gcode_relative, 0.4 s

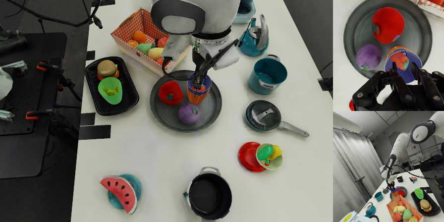R 698 -74 111, 0 1 -100, 41 91 0, 36. Camera 559 -465 692, 4 45 -89, 100 -9 0

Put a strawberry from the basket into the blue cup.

G91 G1 X0.5 Y0.2 Z70.1 A0.0 B0.0 C0.0 S40.4
